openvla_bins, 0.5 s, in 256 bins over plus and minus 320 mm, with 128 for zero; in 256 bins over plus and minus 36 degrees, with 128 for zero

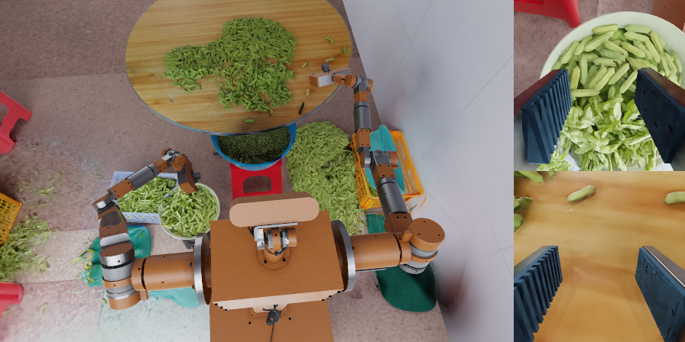R 290 -442 1415, -21 -36 91, 96 -27 12, 47. L -296 70 1481, 22 49 84, 23 81 -54, 40. Camera 1105, -2 -46 -89

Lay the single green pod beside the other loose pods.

121 133 128 114 135 137 134 128 128 128 128 128 128 117
